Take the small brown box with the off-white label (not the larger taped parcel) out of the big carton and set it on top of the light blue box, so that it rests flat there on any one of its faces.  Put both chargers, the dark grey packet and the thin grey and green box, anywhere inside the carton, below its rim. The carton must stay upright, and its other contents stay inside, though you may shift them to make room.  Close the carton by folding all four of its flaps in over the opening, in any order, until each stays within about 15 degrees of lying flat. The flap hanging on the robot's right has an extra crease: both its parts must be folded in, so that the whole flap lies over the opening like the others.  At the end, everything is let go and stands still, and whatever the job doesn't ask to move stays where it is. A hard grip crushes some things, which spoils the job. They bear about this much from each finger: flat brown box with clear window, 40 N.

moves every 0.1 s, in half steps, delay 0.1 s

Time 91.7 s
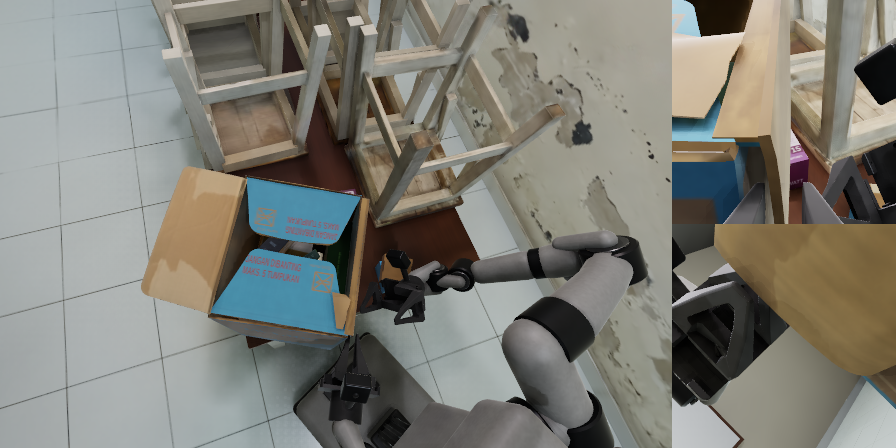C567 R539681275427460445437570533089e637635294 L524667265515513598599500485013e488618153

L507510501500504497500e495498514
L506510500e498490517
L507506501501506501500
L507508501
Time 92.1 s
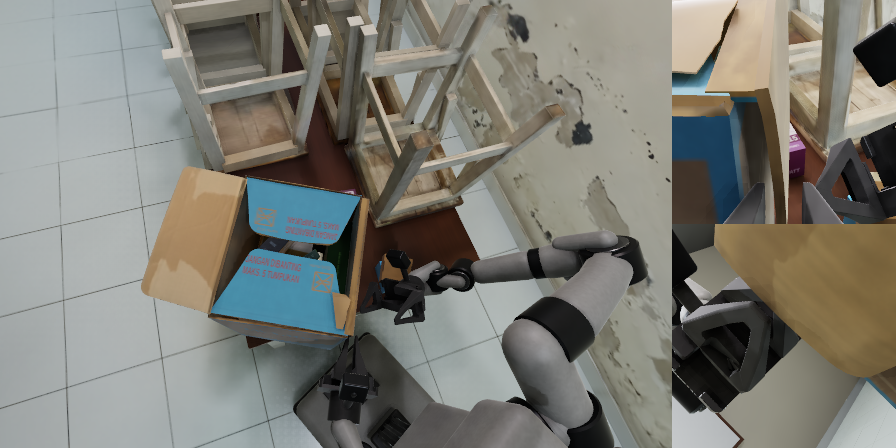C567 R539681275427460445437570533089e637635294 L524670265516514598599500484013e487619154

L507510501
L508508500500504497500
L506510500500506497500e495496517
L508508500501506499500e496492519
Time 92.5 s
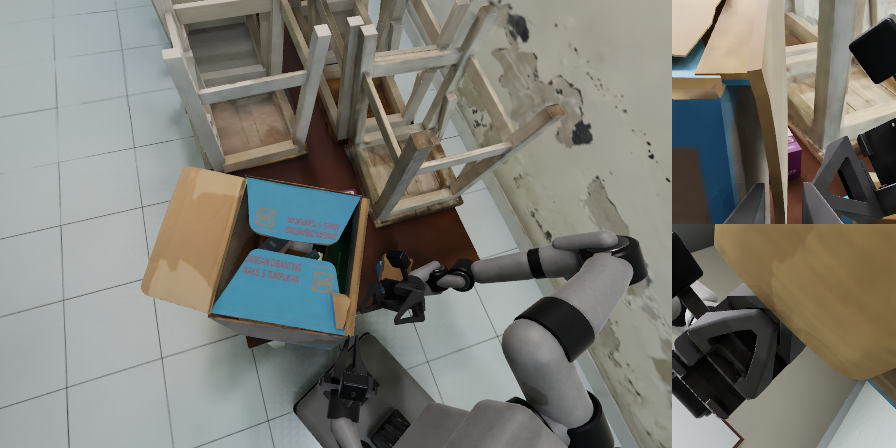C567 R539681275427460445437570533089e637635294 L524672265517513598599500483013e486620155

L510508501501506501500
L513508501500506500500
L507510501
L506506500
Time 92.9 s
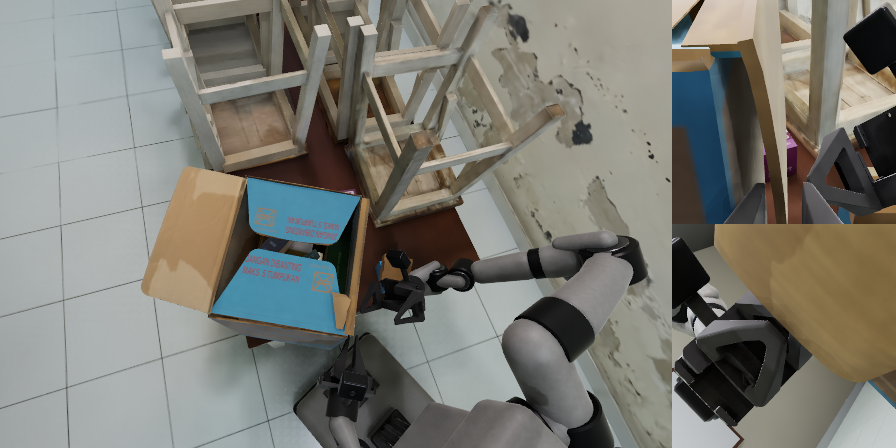C567 R539681275427460445437570533089e637635294 L525674265519514597598500480013e485620158

L506502500
L506498500
L504498498
L504500498
L506498500
L506498500
L504498498
R493498502 L499498477
R489498503 L494496456
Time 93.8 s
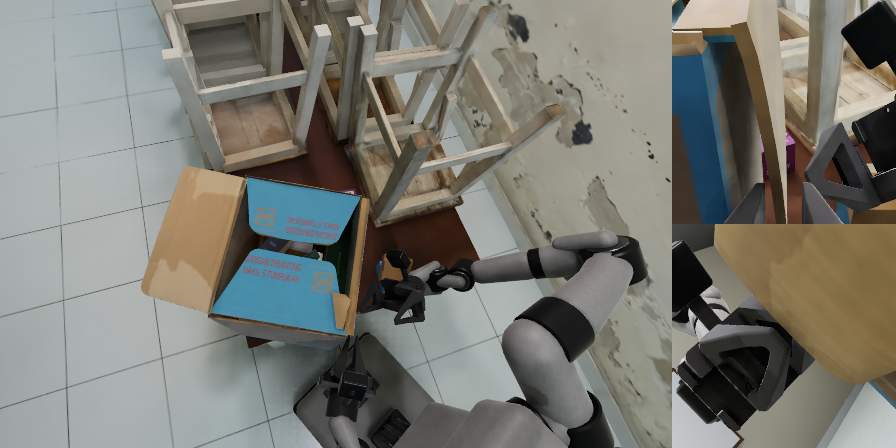C567 R539681275427460445437570533089e637636294 L525674265520513597598500480013e486620157

R485500505 L472496451500506500487
R482498505 L453488459503512500487
R480498506 L415492464503520500500
R480500506 L392490469506528500500
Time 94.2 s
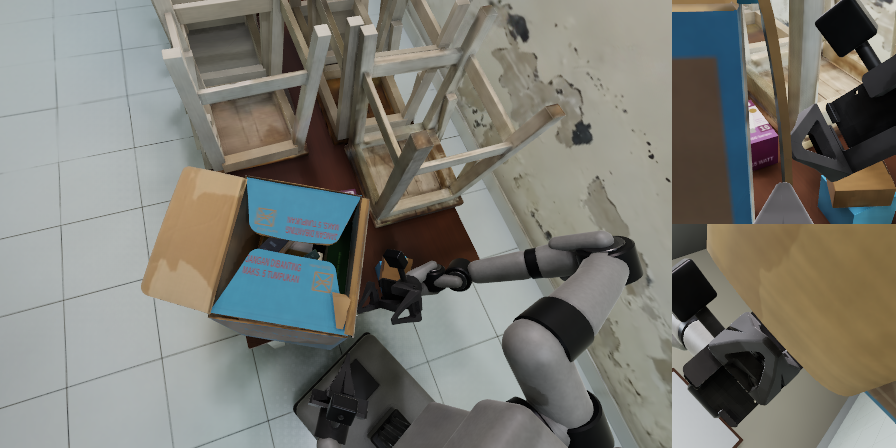C567 R537681275427460445436570533089e636637294 L521674256529512595596498471000e492614149

R479498508 L375488476507526501500
R480498506 L382490477504524498500
R486496506 L381494487501514499500
R492496506 L381496495
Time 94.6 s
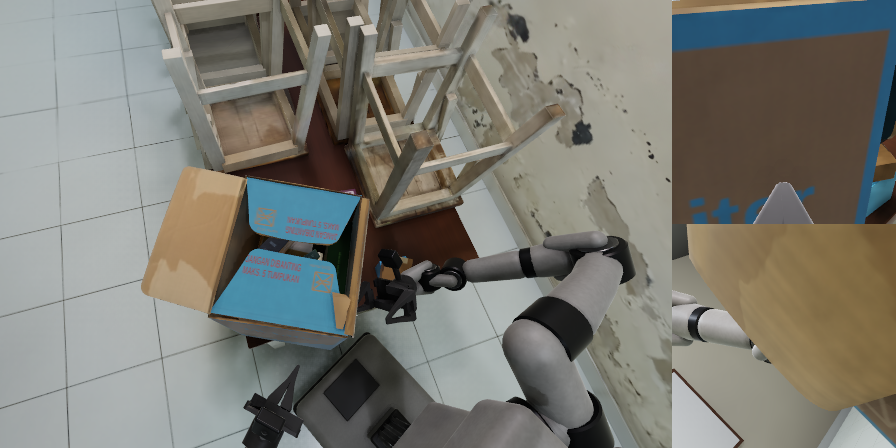C567 R534682275427459445436570533089e635639295 L495671251546508589589499454000e494612147

R495496506 L387496503
R495496506 L386496508500498497500
R495496506 L383496508500496497500
R497498503 L386500508499496499500
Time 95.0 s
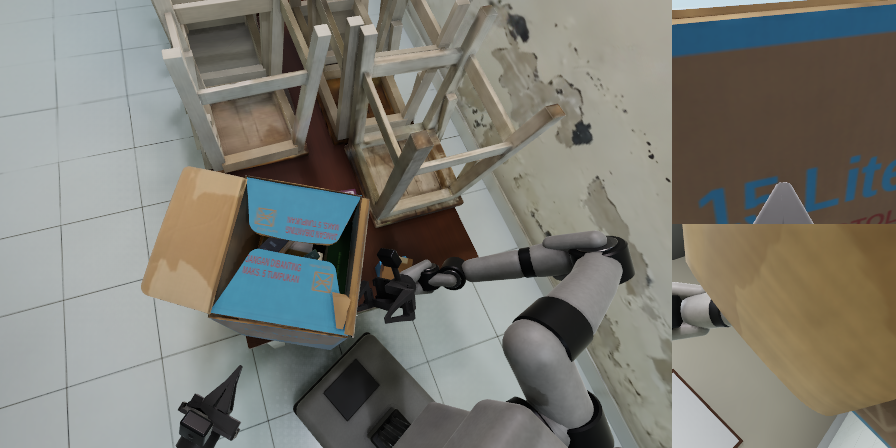C567 R534681275427460445437570533089e635639295 L470670251545507589589500455000e489615151

R499496501 L387494520499492499500
R499492501 L391484532500488497500
R500488500 L413466558500482497500e475522526
R500486500 L427454577500478497500e481514526
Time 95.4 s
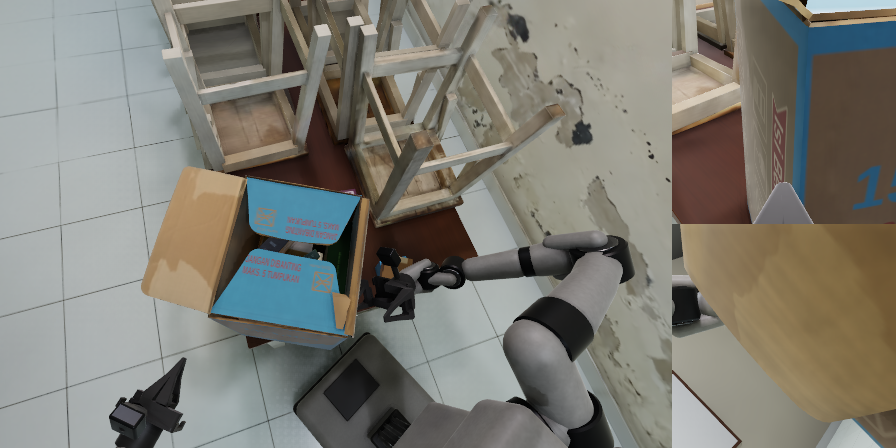C567 R533681276427460445437570534089e635639295 L446667256537508592593500463000e483620158

R501486499 L457462586500480497500
R501486499 L474472589499484499500
R501488499 L493480587500492500500
R501488499 L505484588
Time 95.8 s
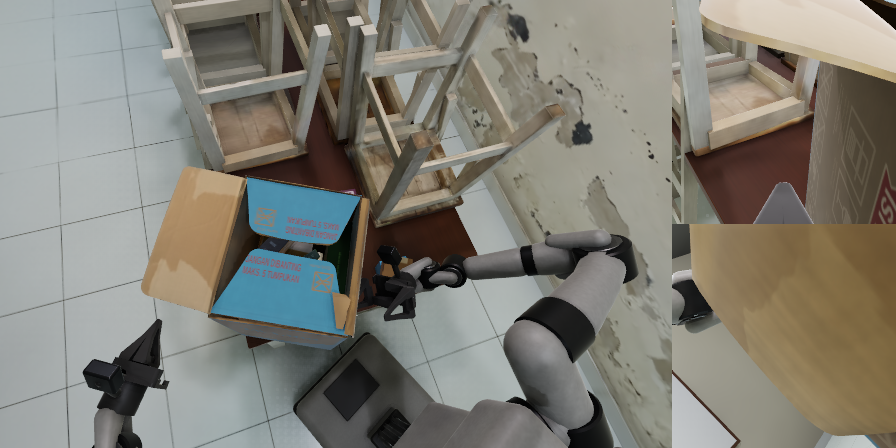C567 R533679276427460445437570534089e635637295 L437661272525508596597498475000e480622164

R500486497 L509488575
R501486499 L510494562
R503490497 L504494534
R503492497 L499494513
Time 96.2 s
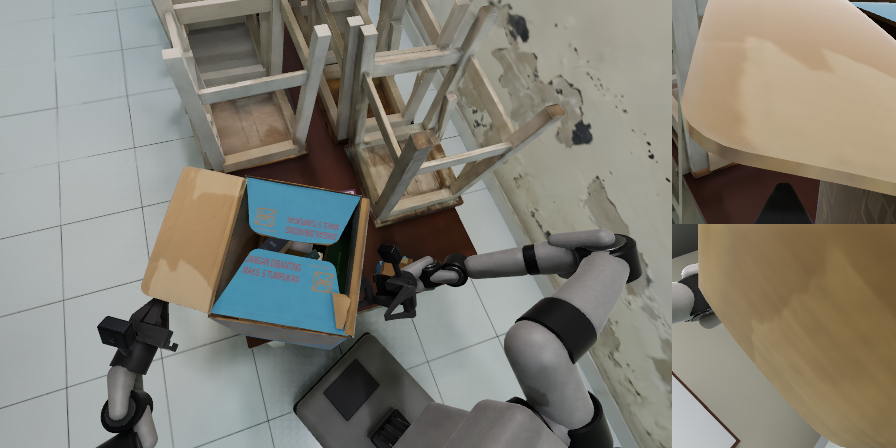C567 R533678276426461445437570534089e636636295 L439660286526508596597498474000e477625171

R500492497 L496494502
R500494497 L493494499
R500494497 L494494500
R500494497 L494494500
R500494497 L497494500
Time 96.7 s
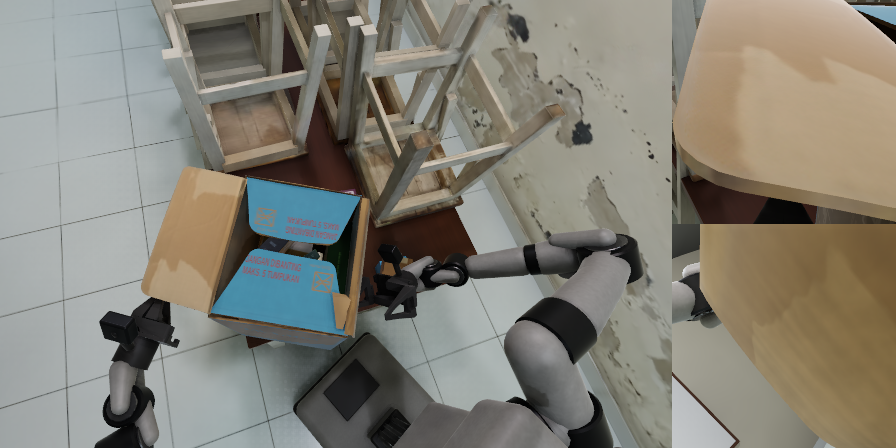C567 R533677276426461445437570534089e636635295 L439660287526508596597498474000e477625172

R501496499
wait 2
R504504498
R507510498
R513512498
R517512497
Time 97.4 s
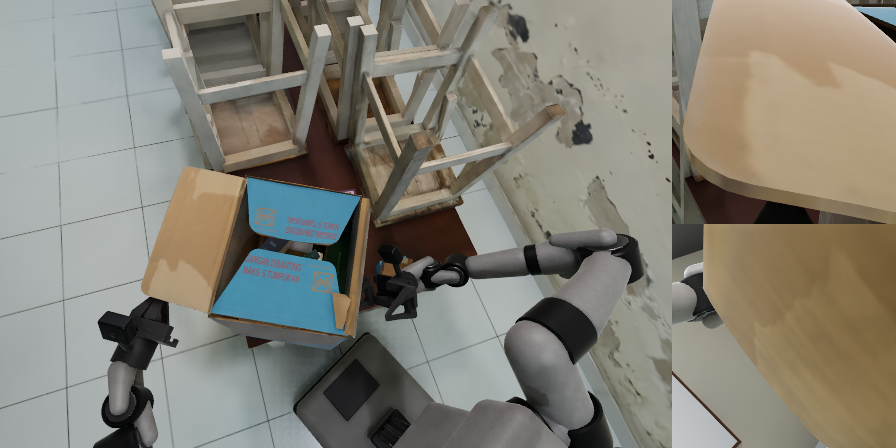C567 R533677276426460445437570534089e636635294 L439660287525508596597498475000e477625172

R517510497
R514510497
R510504498
R508500497
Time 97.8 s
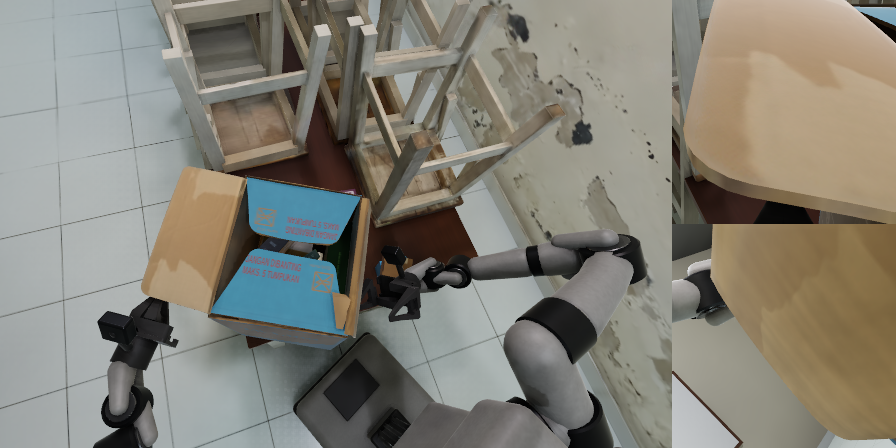C567 R535678276426460445437570534089e637635294 L439660287525508596597498475000e477625172

R507496498
R504490498
R504492498
R503494497
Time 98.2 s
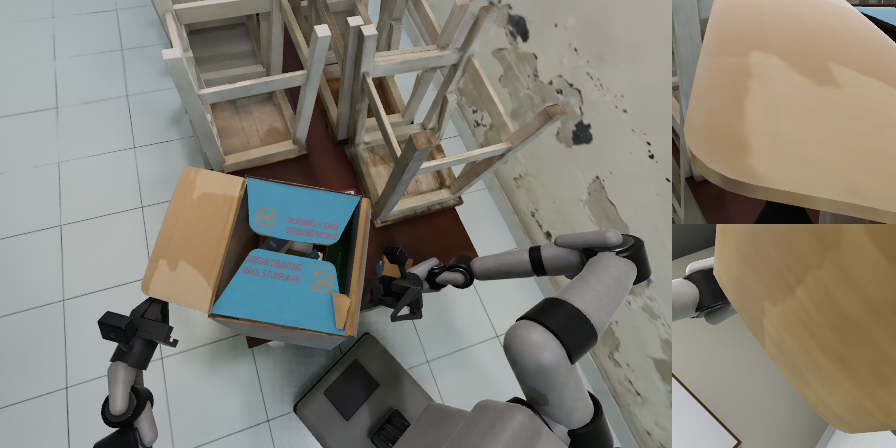C567 R536678276426461446438571534089e637634294 L439660287525508596597498475000e477625172

R500494497
R500494497
R500494497
R501496499
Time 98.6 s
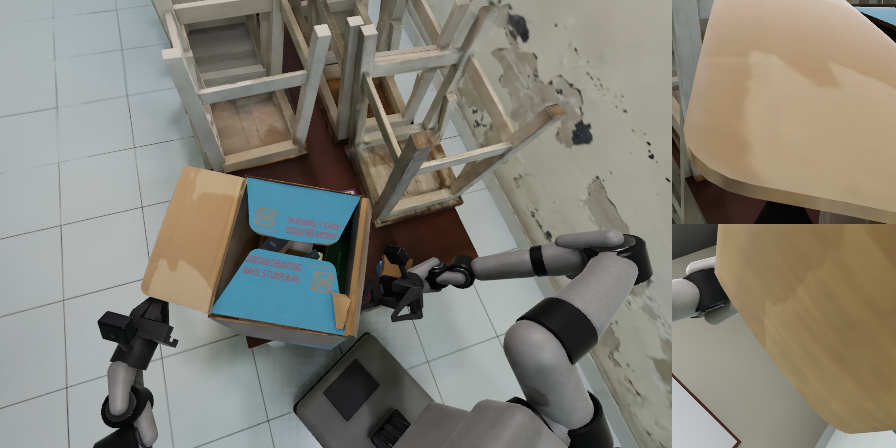C567 R536677276426461446438571534089e637633294 L439660287525508596597498475000e477625172

R501496499
hold
hold
hold
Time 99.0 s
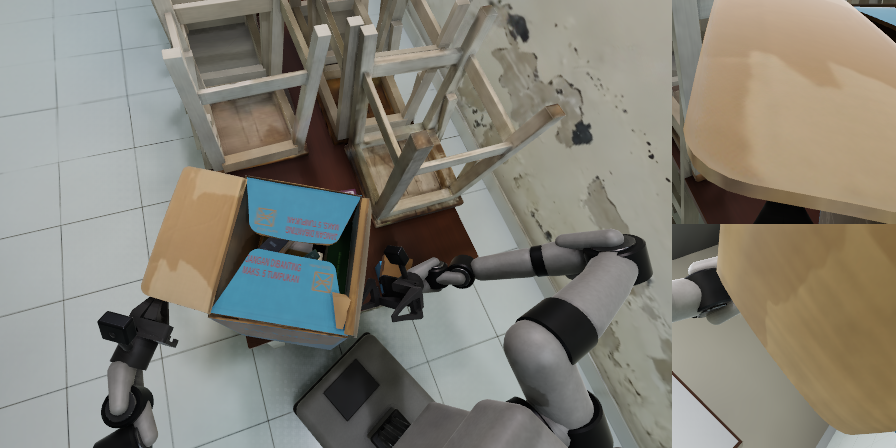C567 R536677275426461445438571534089e637633293 L439660287525508596597498475000e477625172

hold
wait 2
R513490498
R524480495
R544470489511504502500
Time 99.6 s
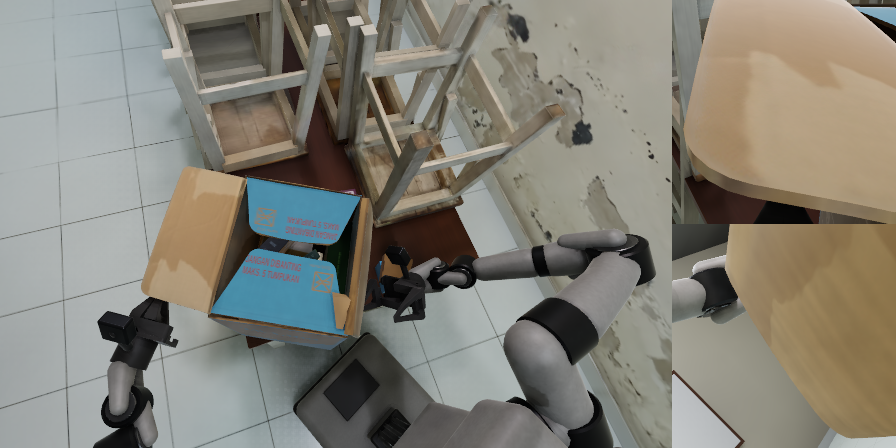C567 R538676275426460445437571533089e638631292 L439660287525508597597498475000e477625172

R555464486521510506500
R550460484531514510500
R541464486539516512500
R529472489540516513500
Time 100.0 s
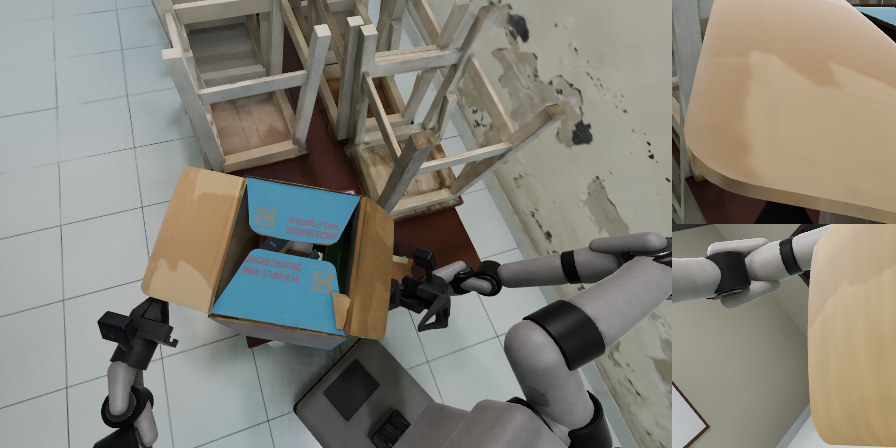C567 R547668271426464444435559548090e642619287 L439660287525508597597498475000e477625172

R520476491540518516500
R507482496540518519500
R498484496539518520500
R494486497537518521500
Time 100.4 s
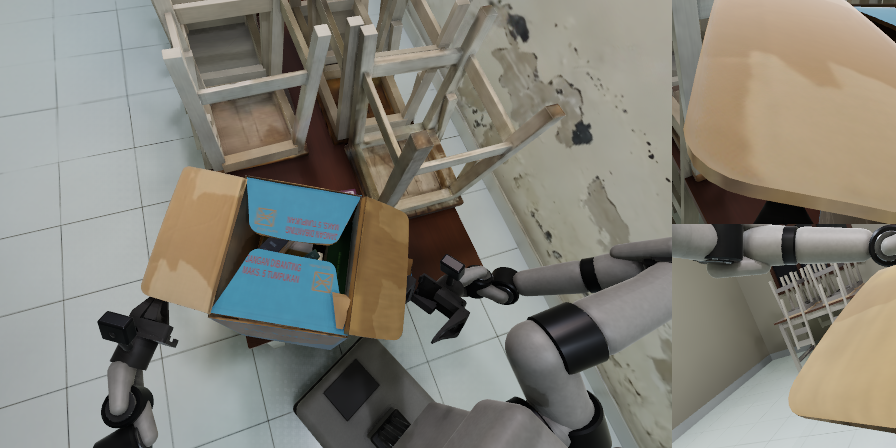C567 R551662268425470442434533568090e643613283 L439660287525508597597498475000e477625172

R493486496536518523500
R486494500533516520500
R480502503529514519500
R473510508526512519500
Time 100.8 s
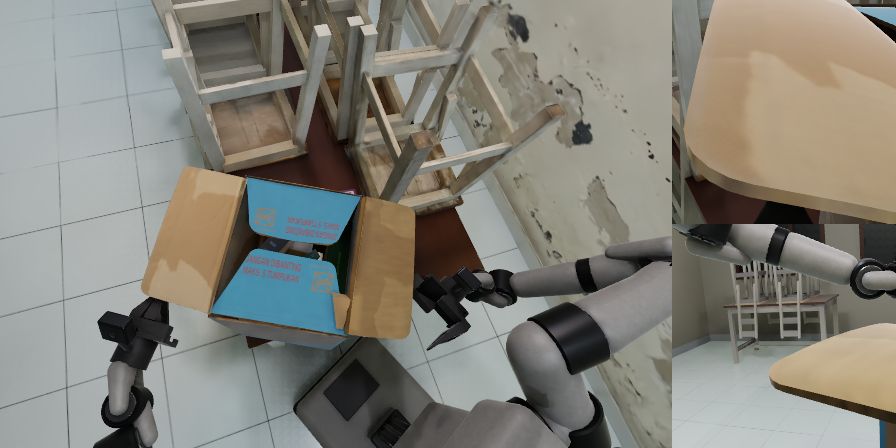C567 R549659266423473442439504579090e643615284 L439660287525508597597498475000e477625172

R466512510526512519500
R462514511523510519500
R464514512523510519500
R468512511520510516500e471530525
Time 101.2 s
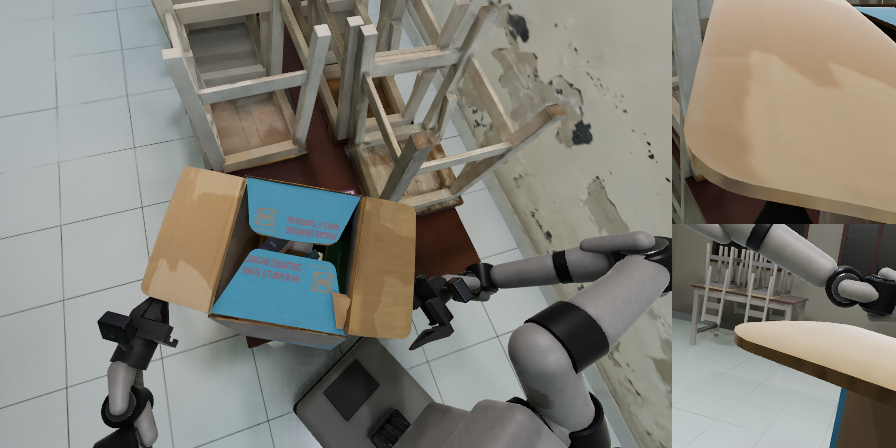C567 R542662267423474442445481581090e640624289 L439660287525508597597498475000e477625172

R473508511516510515500e474522519
R483502506510504510500
R492498509
R500504508
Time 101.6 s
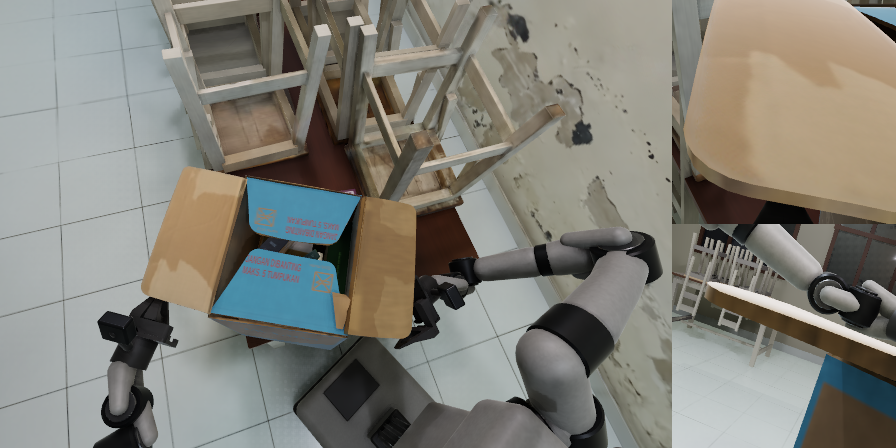C567 R538663267423473442450469581090e636628293 L439660287525508597597498475000e477625172

R500504508
R502502507
R500502508
R500502506
hold
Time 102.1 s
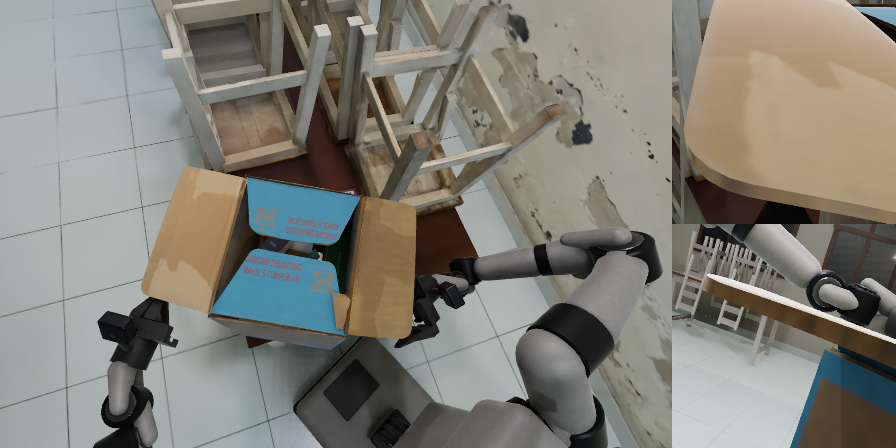C567 R538663268423473442450468581090e636628293 L439660287525508597597498475000e477625172

hold
hold
R473500508509506505500
R447500513519510512500
R448490509516506509500
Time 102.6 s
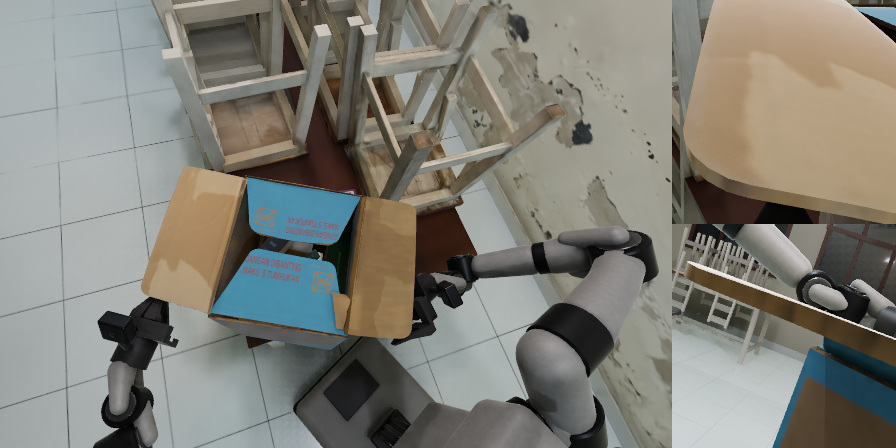C567 R535663270422472443454463581090e635629294 L439660287525508596597498475000e477625172

R462480503510502504500
R480482501510500495500
R490486502511500491500
R496488499509500487500
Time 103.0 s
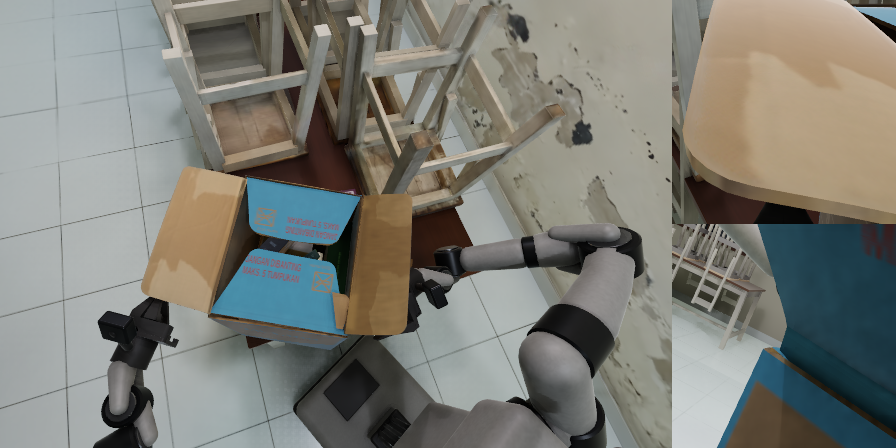C567 R529661271421477443456456579089e633630295 L439660287525508596597498475000e477625172

R499492499509500487500
R500494497509498487500
R498496496509498487500
R498496496508500486500
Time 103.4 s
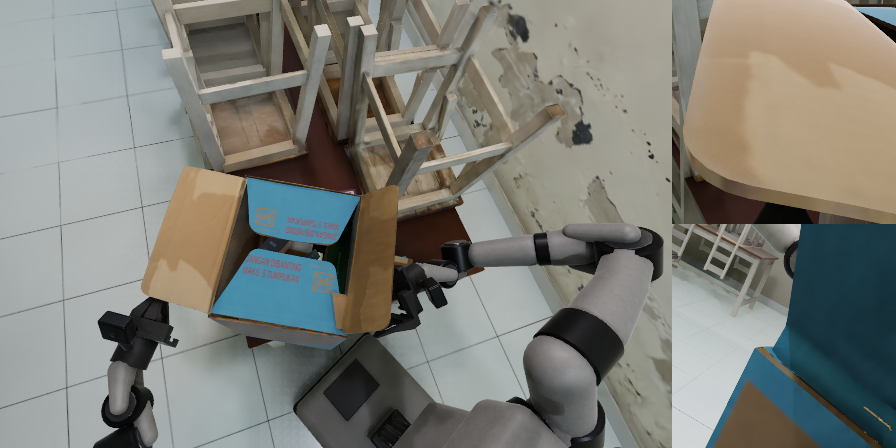C567 R528660272420487442453454575089e635624293 L439660287525508596597498475000e477625172

R498496496508500486500
R501496496507498484500
R501496496507498484500
R501496496507500484500
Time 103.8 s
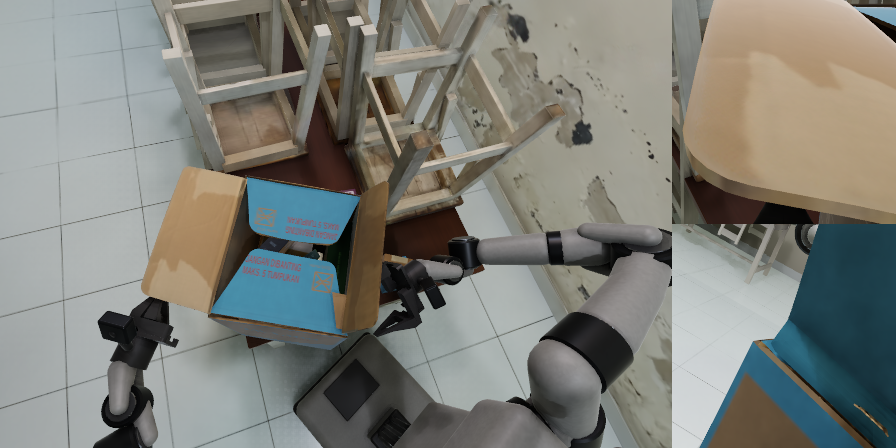C567 R528659272419498442449455573089e637619290 L439660287525508596597498475000e477625172

R501496496505500486500
R500496497505498486500
R500496497507498484500
R501496496507500484500
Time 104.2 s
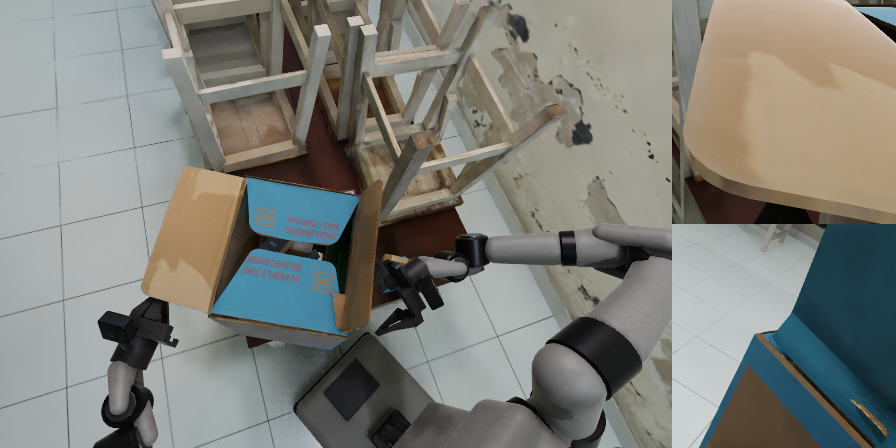C567 R528659272419509442444457571089e639615287 L439660287525508596597498475000e477625172

R501496496507500484500
R500496497505500486500
R501496496505500486500
R500496497507500484500
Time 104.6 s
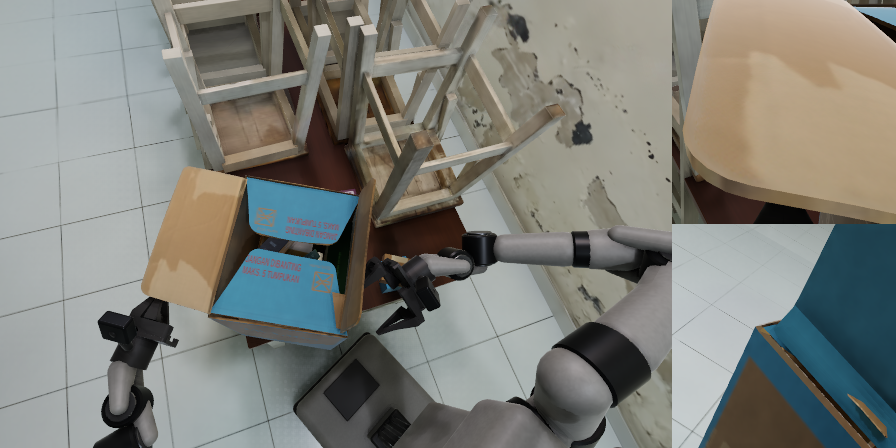C567 R528659272420519443441460570089e641611284 L439660287525508596597498475000e477625172

R500496497507500484500
R499496499505500483500
R499496499504500484500
R499498499504500484500
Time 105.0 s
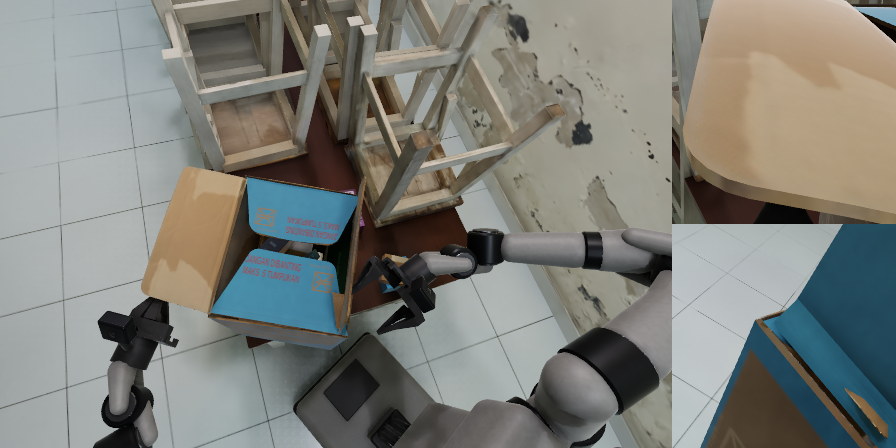C567 R527659273422530444437464569089e642608282 L439660287525508596597498475000e477625172

R499498499504500484500
R499500499505502483500
R499500499504502484500e498484484
R500504497504502484500
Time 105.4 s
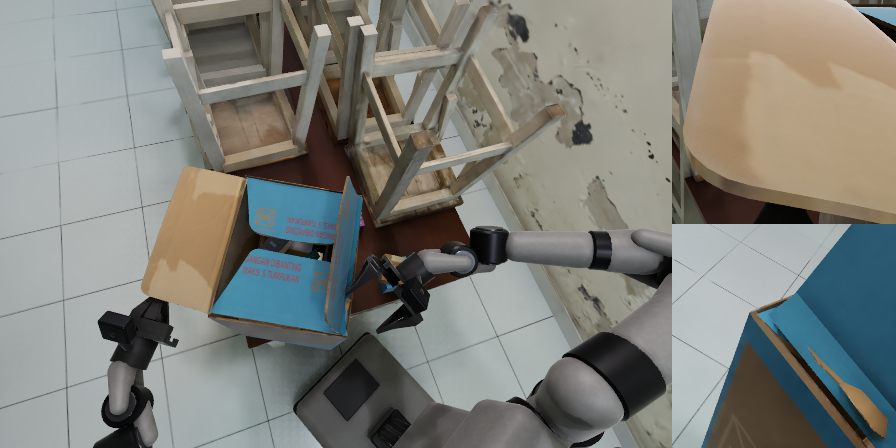C567 R527659273425539446435469569089e642606280 L439660287525508596597498475000e477625172

R497506497505500483500
R494506497504502484500
R497512497501504484500
R500508494500502489500
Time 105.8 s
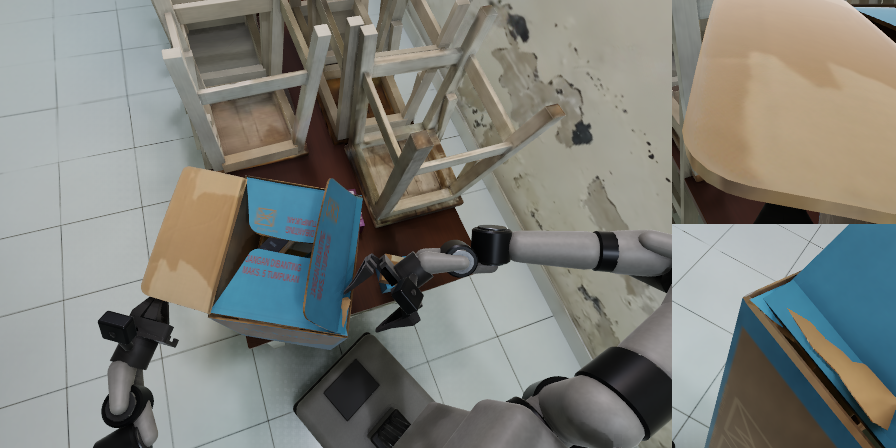C567 R526660274428548449433474570089e642605279 L439660287525508596597498475000e477625172

R503506494
R503504494
R503506494
R503504494
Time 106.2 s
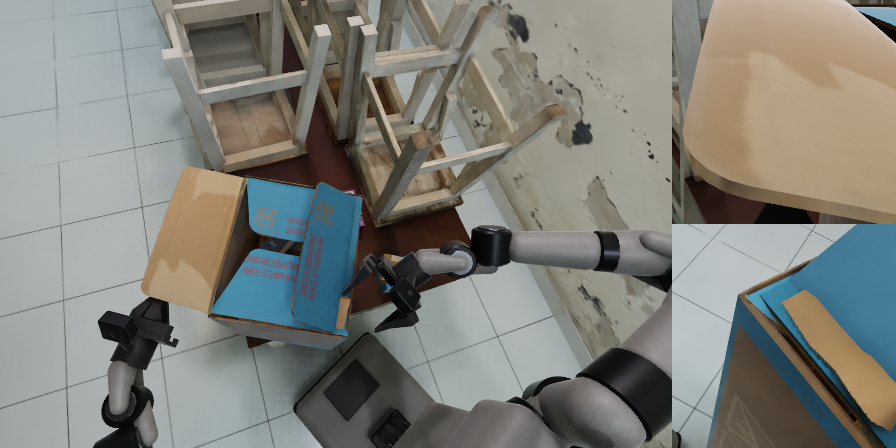C567 R526660274429550450434475571089e642604279 L439660287525508596597498475000e477625172

R503504494
R503504494
R501502496
R501502496
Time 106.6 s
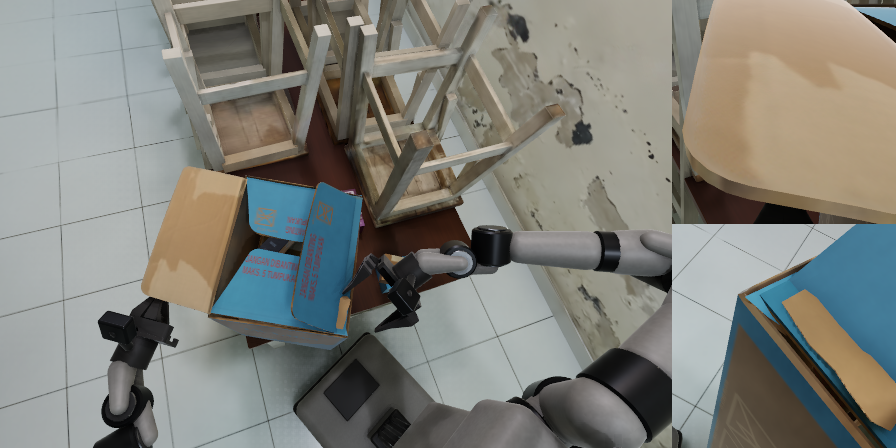C567 R526660274429550451434476571089e642604279 L439660287525508596597498475000e477624172

R497490494494504492500 L506474497494498503500
R493478493487510485500 L511450494487498505500
R488470492485512481500 L529416492483498509500
R486462492487514482500 L544408489479498508500
R484458493488514483500 L569414488476500508500
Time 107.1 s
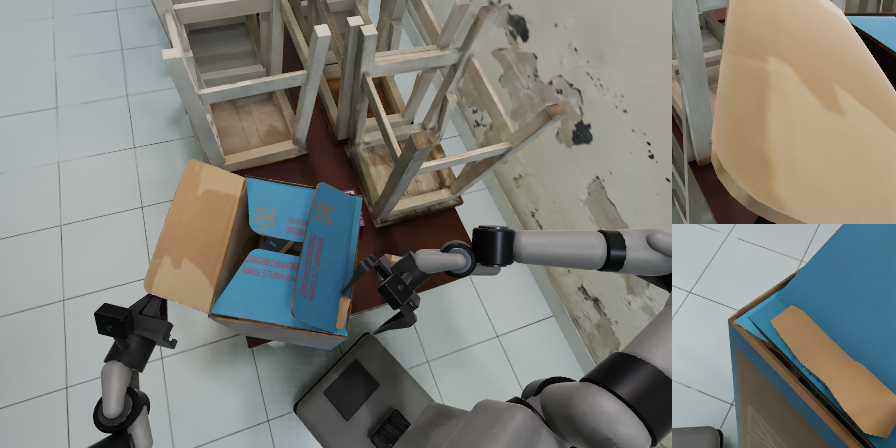C567 R525657273431554451438492578089e641603279 L443650286523519595597499476000e481616168

R486460495487514482500 L580424488478500509500
R470470500491514483500 L597454487473500508500
R456480506495512485500e451482523 L601474488469500509500
R445492512497512486500e437484532 L600506490468502508500
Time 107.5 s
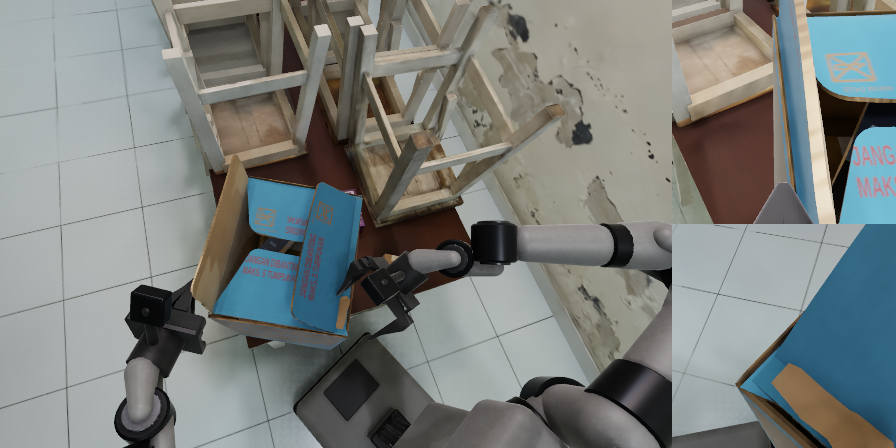C567 R521652271435558451445508583089e637601281 L460639283522538590597499477000e488603161

R441496510500512486500 L596528491468502508500e511484494
R437496506498510487500 L573548492470500505500e500496503
R438498510497512486500 L555556494476500505500
R451496509498510490500 L531552496482498505500
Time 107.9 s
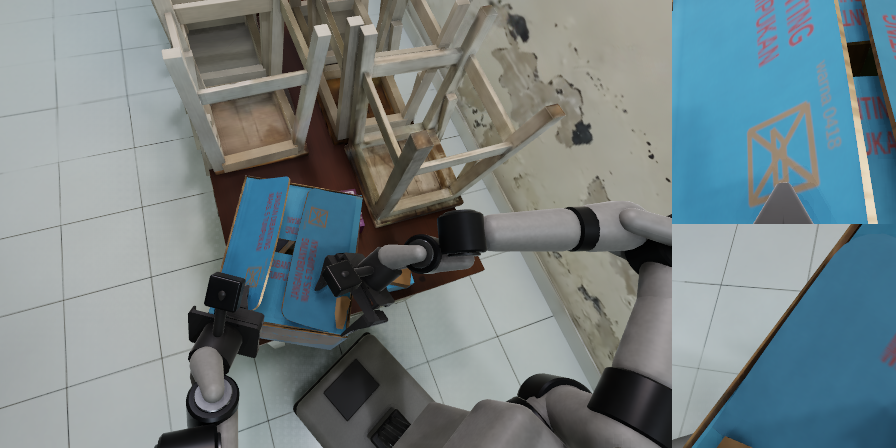C567 R510652273439565454453517587089e624600288 L477645281519558579597500477000e491600160

R465496505500506494500 L535554497480502503500
R483496506 L528548499483502503500
R492492509 L523540499486502503500
R495492509 L514524500493502502500
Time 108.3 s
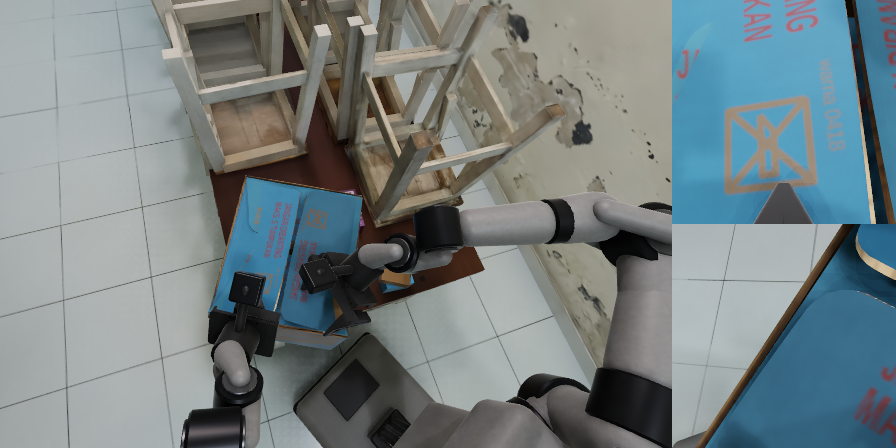C567 R505653273441567455456521587089e617600291 L482655281517567572597499478000e490600163

R495492509 L507508501
R495492509
R496492510
R496494507
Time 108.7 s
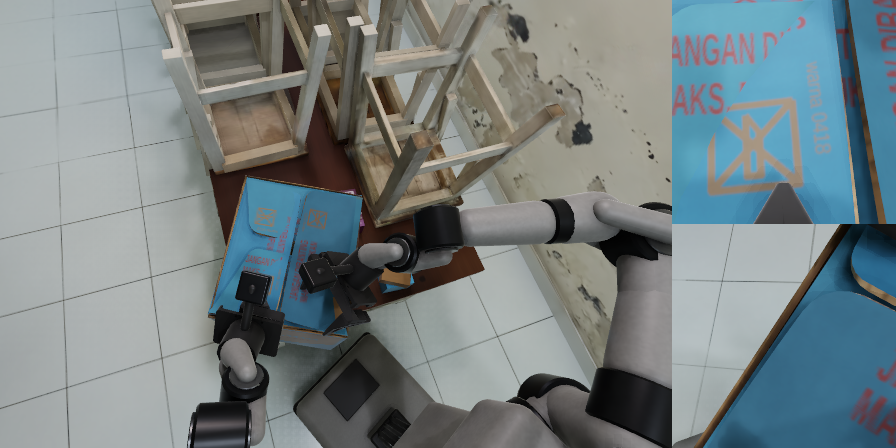C567 R504652273441567455457521588089e617600291 L483656281517569571597499477000e490600164

R497496506
R499496504
hold
hold
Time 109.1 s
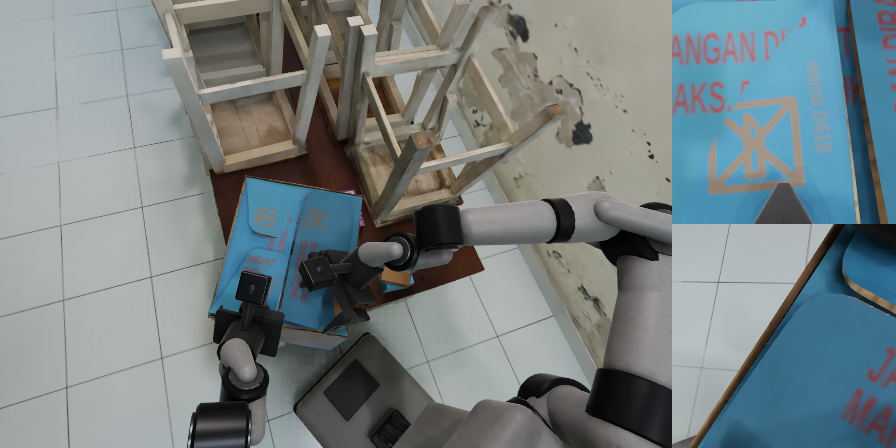C567 R504652274440567456457520588089e617599290 L483657280517569570597500477000e490600164

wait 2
R507474504 L500474492
R514450511 L497450483
R533428526 L492426459
R552426538 L484412444
R565446550 L479432426
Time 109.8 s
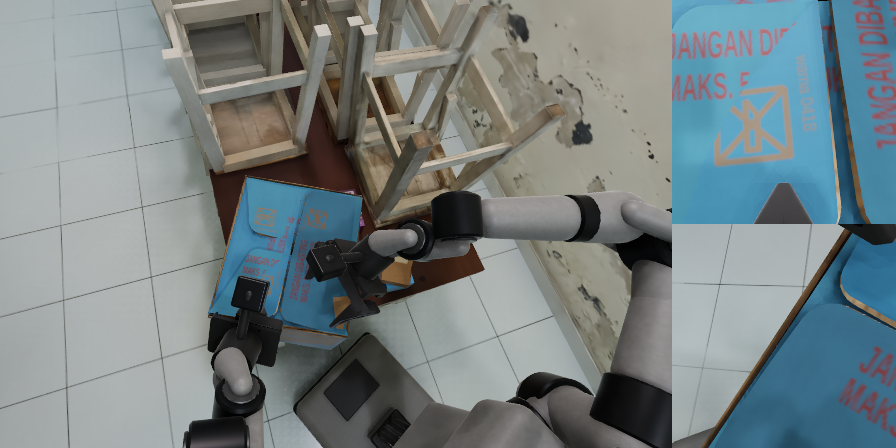C567 R508642276440566455457520588089e621597287 L482649275517570569597499476000e494598159

R571466556 L478456416
R561484546 L482474428
R546490535 L484482444
R523494516 L496488472
